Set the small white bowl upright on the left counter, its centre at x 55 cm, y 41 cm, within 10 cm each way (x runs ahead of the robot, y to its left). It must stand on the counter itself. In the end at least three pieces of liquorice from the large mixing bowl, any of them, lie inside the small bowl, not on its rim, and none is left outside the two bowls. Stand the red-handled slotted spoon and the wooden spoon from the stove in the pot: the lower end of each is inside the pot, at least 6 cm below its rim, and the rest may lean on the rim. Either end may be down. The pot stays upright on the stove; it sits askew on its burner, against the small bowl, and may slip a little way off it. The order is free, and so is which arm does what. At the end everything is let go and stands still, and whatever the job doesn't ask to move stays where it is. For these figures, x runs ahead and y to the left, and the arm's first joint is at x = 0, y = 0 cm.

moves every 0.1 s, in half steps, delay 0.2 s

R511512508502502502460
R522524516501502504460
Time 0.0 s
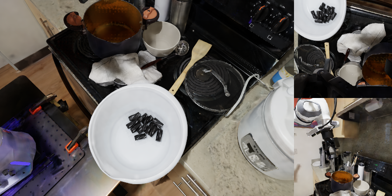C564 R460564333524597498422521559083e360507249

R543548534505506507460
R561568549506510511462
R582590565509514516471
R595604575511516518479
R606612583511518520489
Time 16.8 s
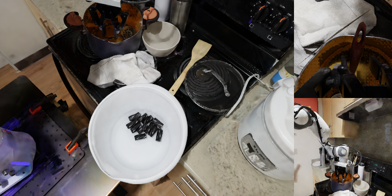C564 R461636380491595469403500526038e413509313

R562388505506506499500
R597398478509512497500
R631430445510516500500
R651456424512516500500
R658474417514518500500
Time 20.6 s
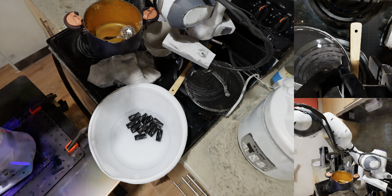C564 R527646343495600492417500556038e437520305

R465568482
R477554494
R486546498
R490536498
R492528497
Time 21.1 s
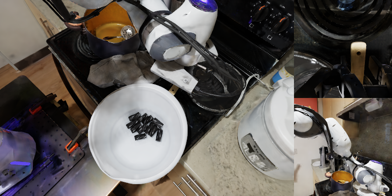C564 R522660339497600495418501557038e439521305

R492522497
R492518497
R492510497
R494506497
R494502497
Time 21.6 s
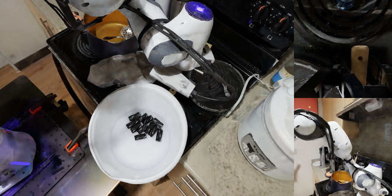C564 R522665339497600495418501557038e440523306

R494500499
R494500499
R494500499
R494502497
R492502497
R494500497
R496498497
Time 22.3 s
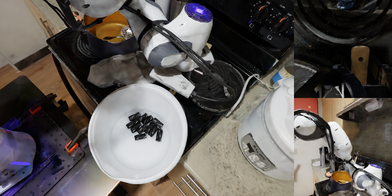C564 R522665339497600495417500556038e441524306

R498496500
R498496500
R498496500
R496496501500500500462
R493496503500500500462
R494498501500500500465
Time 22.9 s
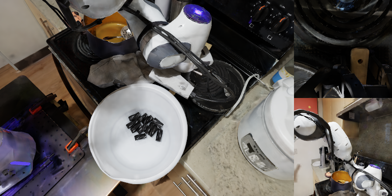C564 R522666339497600495417500556035e441524306

R494498501500500502473
R496498499500500502473
R496498499500500502473
R496498499
R496498499
R496498499
R496498499
R496498499
R496498499
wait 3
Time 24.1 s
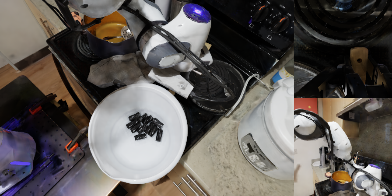C564 R521665339497600496417500556027e440523306

hold
R491486507
R484472513
R481430517
R481392519
R485350516498500498490
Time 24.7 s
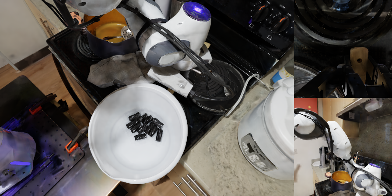C564 R519663340496600496417499556027e437520305

R485324514498498498490
R475316504496496497490
R465318492492496497490
R428346471486492500490
R394374454481492503490
